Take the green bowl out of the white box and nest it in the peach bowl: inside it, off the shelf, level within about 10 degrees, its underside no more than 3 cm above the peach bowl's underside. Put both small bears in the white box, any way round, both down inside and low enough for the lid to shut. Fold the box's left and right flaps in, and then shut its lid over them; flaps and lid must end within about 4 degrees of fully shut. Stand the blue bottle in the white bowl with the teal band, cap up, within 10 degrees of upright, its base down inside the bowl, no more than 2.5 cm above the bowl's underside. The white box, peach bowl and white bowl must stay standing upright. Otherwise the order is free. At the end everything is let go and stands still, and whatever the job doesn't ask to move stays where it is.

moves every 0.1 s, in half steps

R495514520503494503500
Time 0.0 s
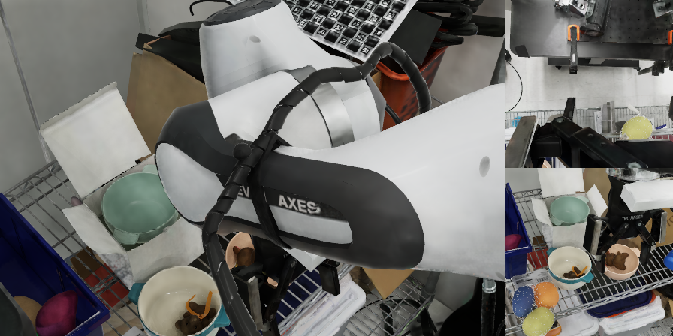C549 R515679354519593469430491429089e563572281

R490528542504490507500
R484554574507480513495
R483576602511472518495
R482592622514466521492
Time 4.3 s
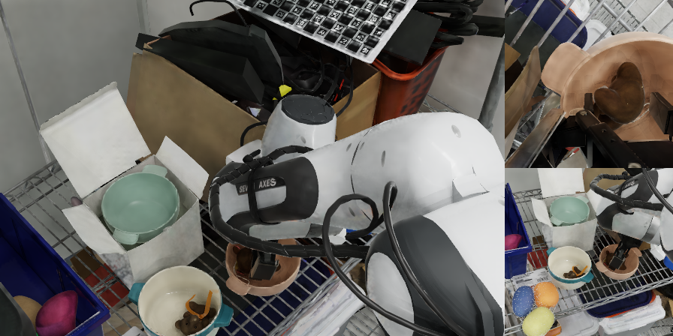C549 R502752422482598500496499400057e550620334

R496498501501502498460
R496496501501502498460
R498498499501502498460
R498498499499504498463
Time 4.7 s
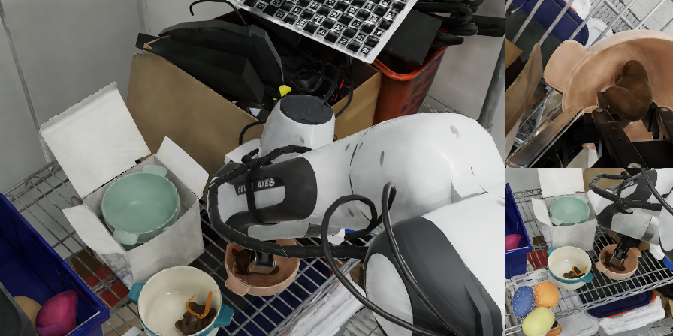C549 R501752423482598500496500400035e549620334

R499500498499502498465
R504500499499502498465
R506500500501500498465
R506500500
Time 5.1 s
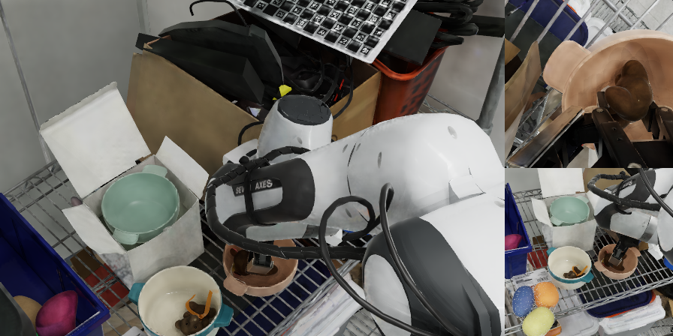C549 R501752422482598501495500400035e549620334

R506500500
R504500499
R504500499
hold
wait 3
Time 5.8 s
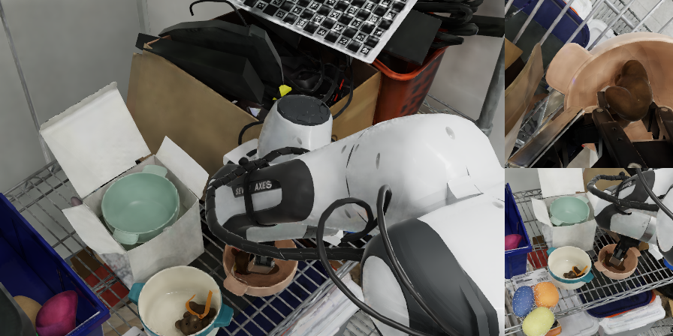C549 R501752423483599501495500400035e549619333

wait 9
R504476493
R507456488
R513428486
R519406485
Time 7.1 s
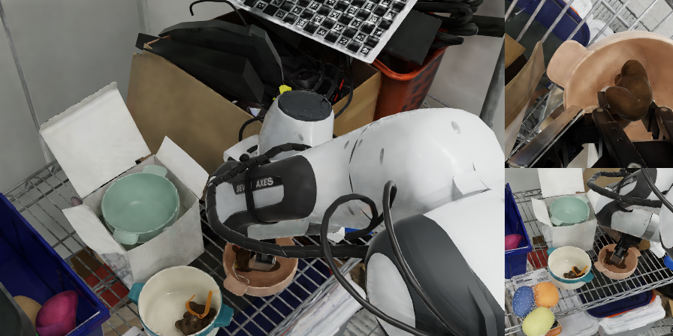C549 R502747422483599502495501400035e549616332

R511388487
R501378487
R473370492494500500490
R448366497494500500490
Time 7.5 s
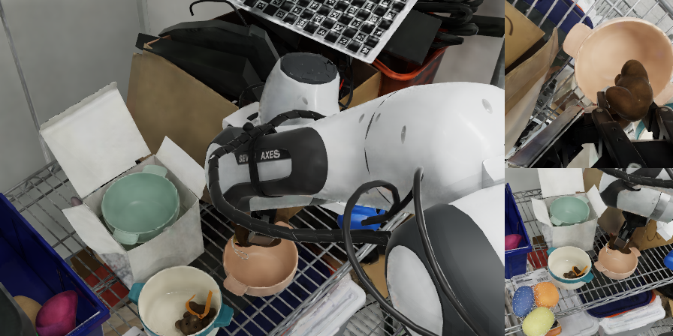C549 R501730423483598504494503400035e551607327

R424372503494506500490
R410380511494514500490
R393410519494526502490
R385438526496536501490
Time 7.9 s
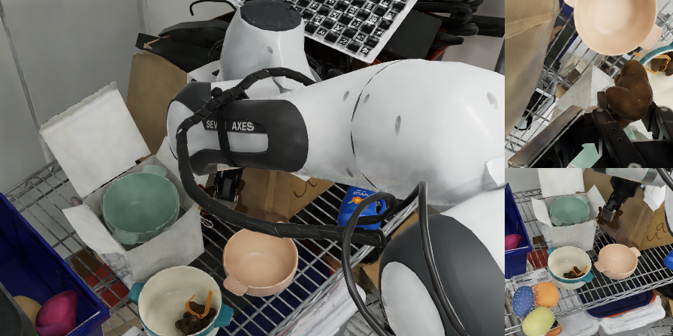C549 R487712424482598505485502401035e548603322

R388474531496544501490
R392504536496548501490
R399524541496550501490
R406532543496550501490
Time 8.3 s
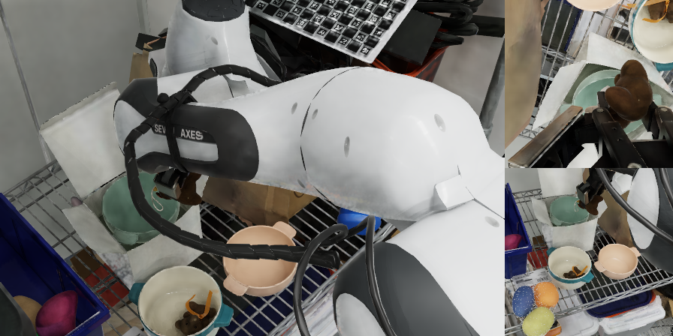C549 R472709426482598509461501408035e540607322

R412530542496546501490
R417522538498542501490
R432516532498534501490
R445514527498526499490
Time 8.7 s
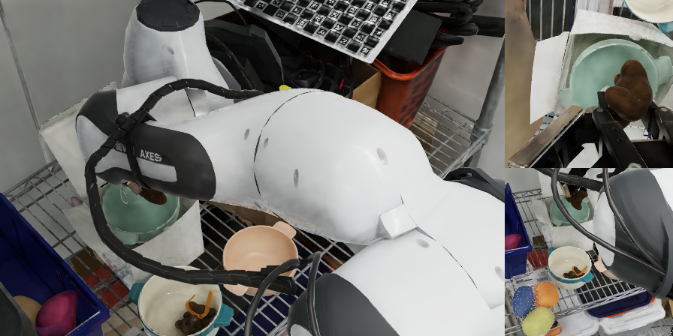C549 R461711430483598513443501418035e534615323

R466512521498516499490
R482512517496508499490
R491512515
R495510512
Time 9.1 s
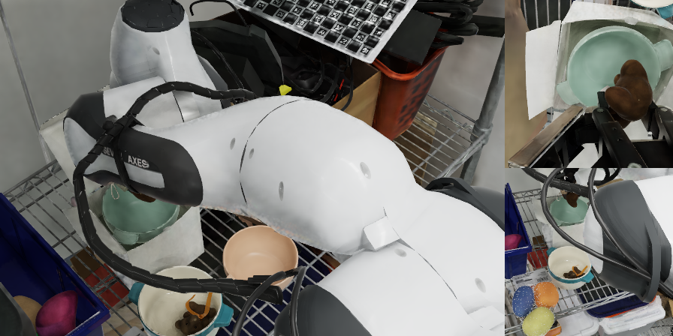C549 R458711431483598514438501421035e531618324

R496510507
R495510505
R493506506
R490500509
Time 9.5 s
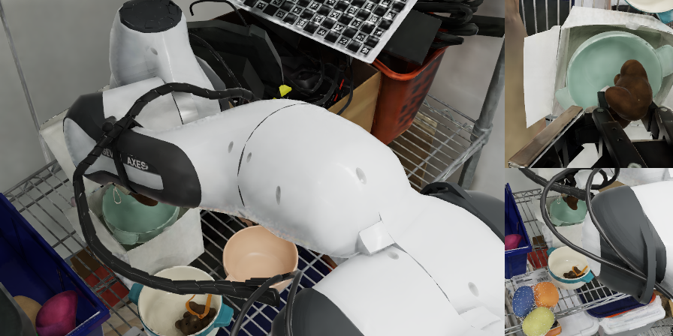C549 R459714431485598512438500421035e531621325

R490492511
R494488508
R497490503
R498494499
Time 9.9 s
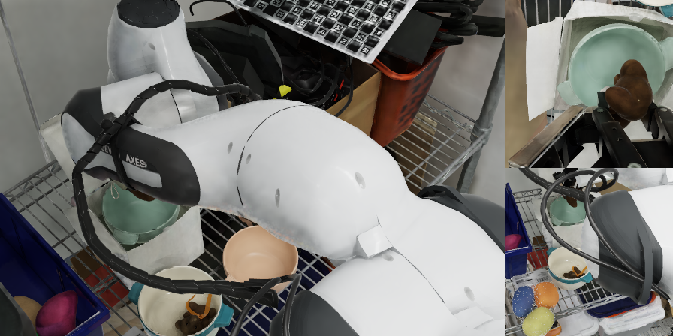C549 R458713433484598513438500421034e531622325

R499498496
R498500494
R500500494
R501500496
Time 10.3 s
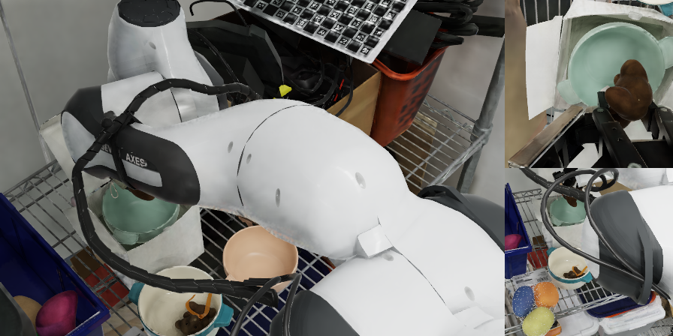C549 R458712433484598512438500421034e531622325

R501500496
R501500496
R501500496
R501500496
R501500496
R501500496
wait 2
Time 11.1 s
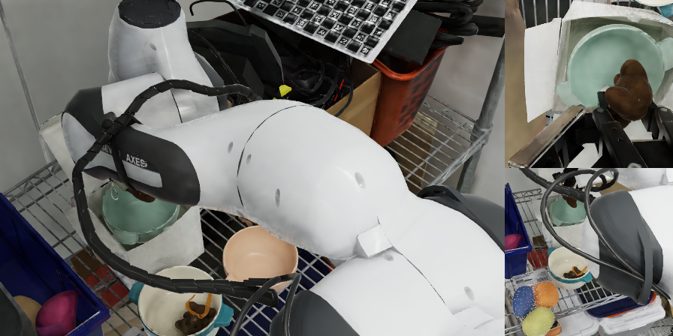C549 R458713432484598512438499421034e531622325

R499496498
R499496498
R500496500
R502496499
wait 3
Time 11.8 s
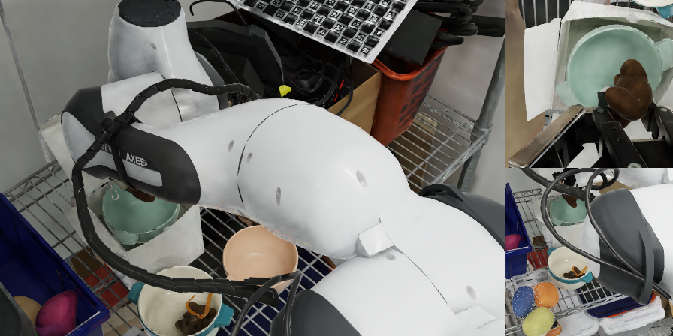C549 R458712432484598512439499421034e531622325

hold
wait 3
R495518505
R492536510
R490554511
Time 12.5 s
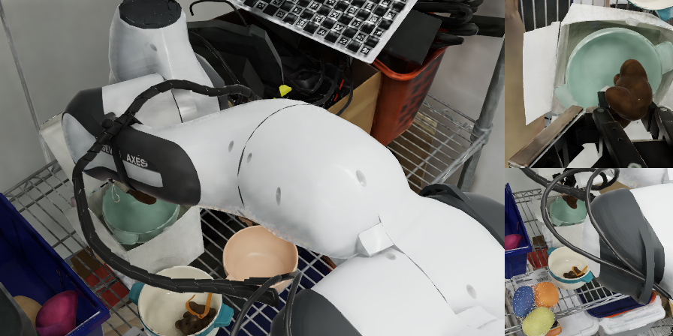C549 R458714431484598511439499421034e531622325

R488568511
R489574513
R489572515
R489566515
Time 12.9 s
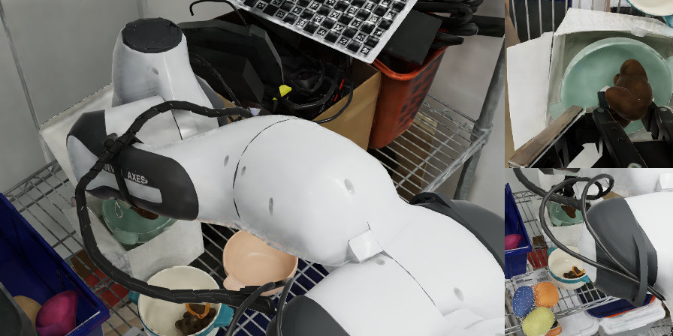C549 R458723431485598511438499421034e530626326

R490560517
R489554513
R490552511
R490538511
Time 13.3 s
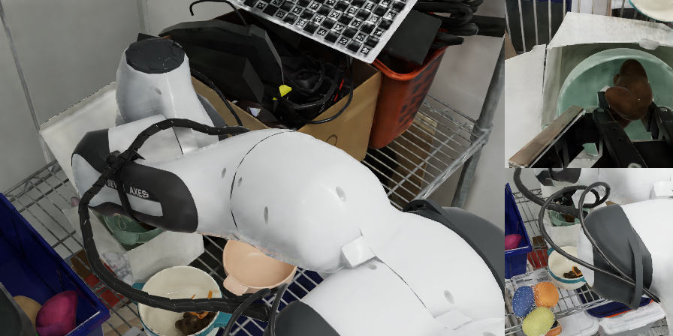C549 R458730430485598511438499421034e529629327

R491526513
R491516513504500501540
R491512513502500501540
R491510513502500501540
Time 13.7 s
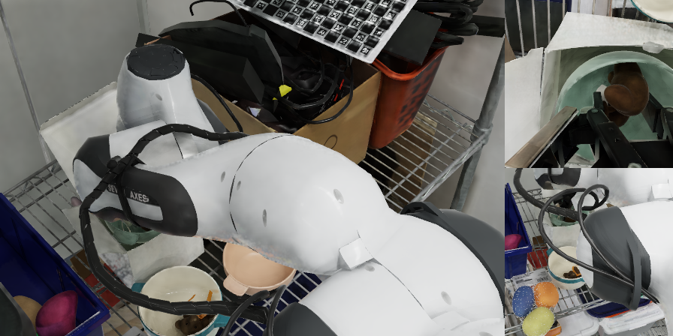C549 R458731430484598511438499421047e529630327

R492510510502500501540
R493510512502500501537
R492510510502500501528
R494508508502500499519
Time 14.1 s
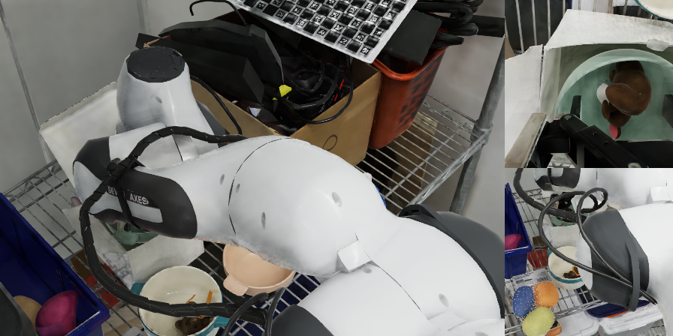C549 R458732431484598512438500421081e529631327

R495504505502500499510
R499502502500500500506
R500502500500500500506
R502502499499500498506
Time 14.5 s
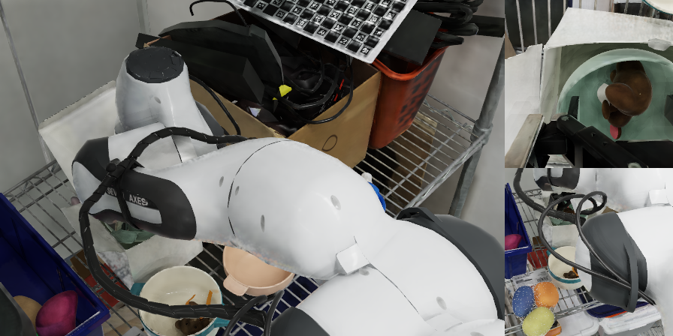C549 R457732432484598513439500421083e529632328

R502502499499500498506
R501502498499500498506
R503502497499500498506
R503502497499500498506
R503502497499500498506
R503502497499500498506
R503502497499500498506
R503502497499500498506
R503502497499500498506
R503502497499500498506
R503502497499500498506
R503502497499500498506
R503502497499500498506
R503502497499500498506
R503502497499500498506
R503502497499500498506
R503502497499500498506
R503490497498500501506
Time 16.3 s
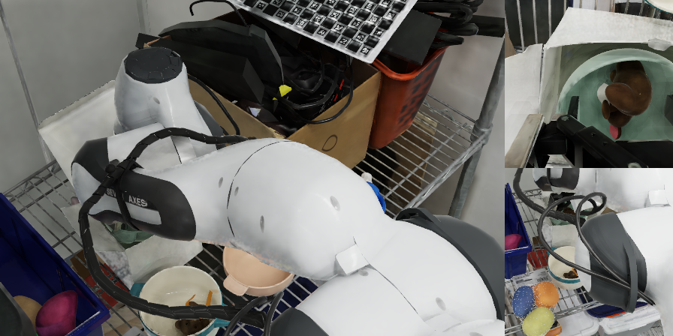C549 R457732432484598513439500421083e529632328

R501478496498500501506
R501460496498500501506
R500442494498500501506
R499414496500500500506
R498386499501502502506
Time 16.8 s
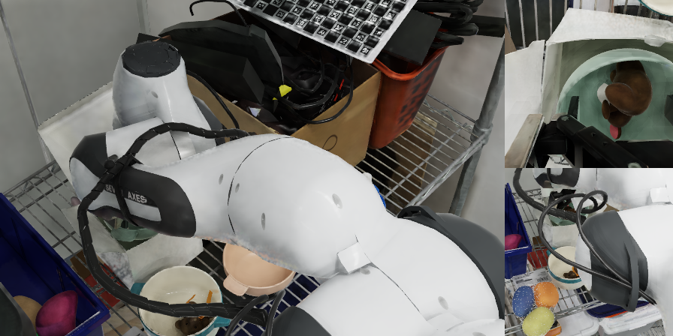C549 R457729432485598512439500421083e529630327

R496368499501502502506
R493360498501504502506
R506370492501510502506
R518382489501514502506
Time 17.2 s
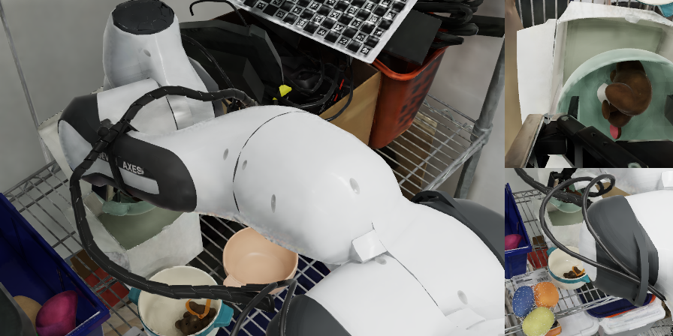C549 R457713432485598512438500422083e530623325

R552420476501524502506
R583452462500534500506
R607480450501542502506
R616492445503550503506
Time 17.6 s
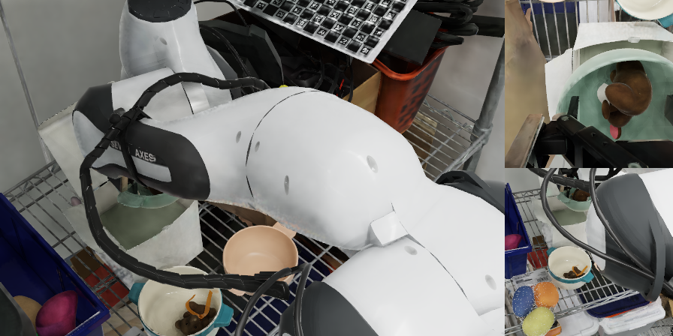C549 R467710430489598514426501432083e533613322

R616488437503552505506
R615476433503554505506
R613478433504554507506
R614484437506552507506
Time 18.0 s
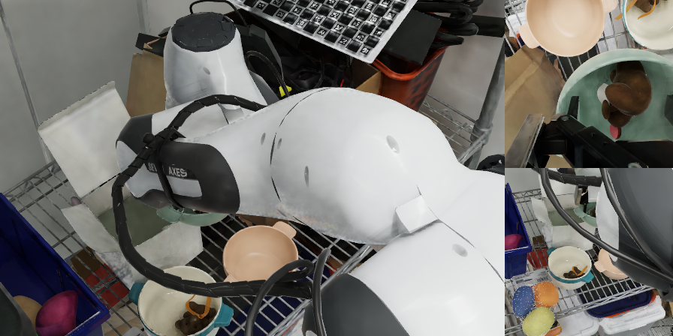C549 R484713424494599516412503453083e536603316

R611518450506548509506
R608550464506542509506
R583574487506534509506
R557588506506528509506
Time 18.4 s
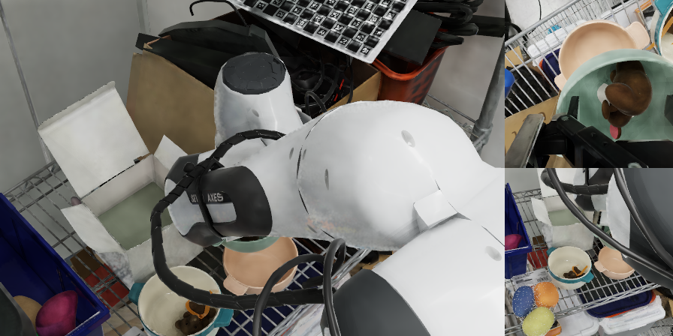C549 R500723419499599517404503471083e538599314

R529570517506520509506
R513554526506516509506
R501524527507510511506
R491500527507508511506
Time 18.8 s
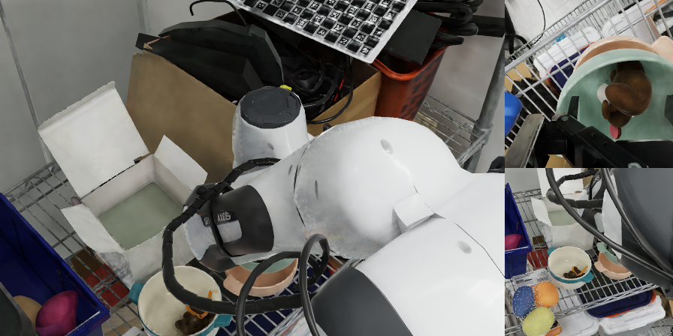C549 R506734419500599516403504477083e537603317

R484482527507506511506
R481476523507504511506
R483478521507504511506
R484480519507504511506
